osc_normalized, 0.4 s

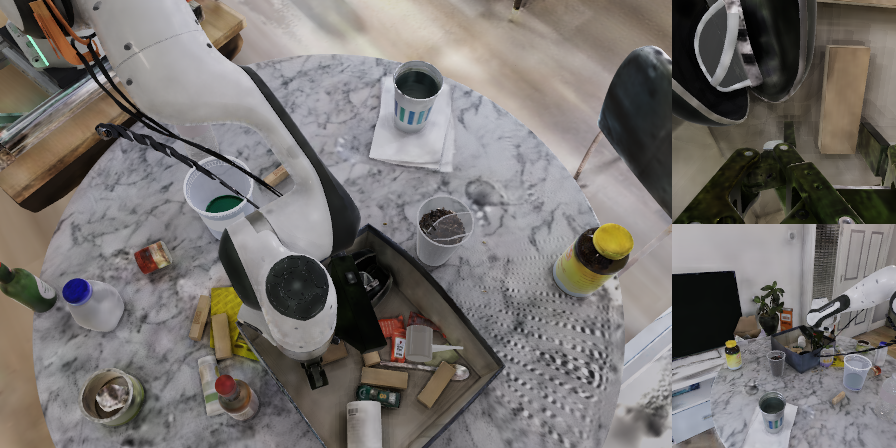R 747 -146 20, -2 0 -100, 86 -50 -2, 51. Camera 914 -271 897, -29 34 -89, 76 65 0

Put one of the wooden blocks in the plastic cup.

[0.003, -0.002, 0.001, 0.000, 0.000, 0.000, -0.17]
